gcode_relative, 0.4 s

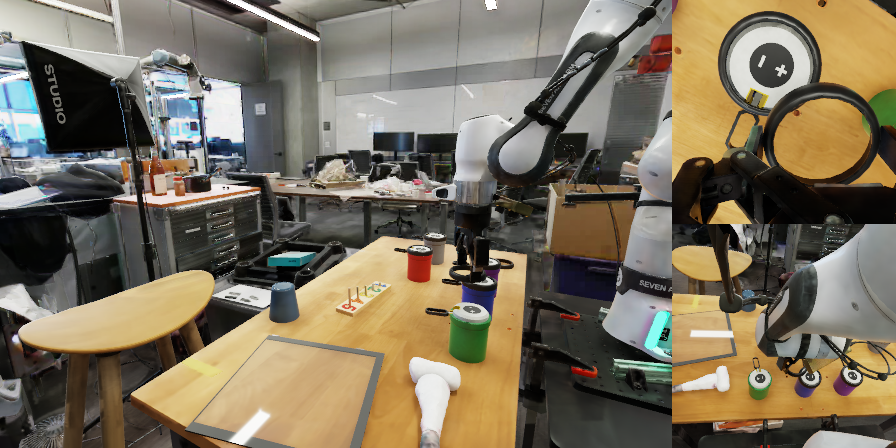R 338 38 131, 0 -1 -100, -46 89 -1, 79. Camera 251 832 426, 46 -86 -23, -88 -48 -1

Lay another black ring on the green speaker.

G91 G1 X-12.6 Y53.5 Z-0.2 A-0.2 B0.3 C7.2 S38.9
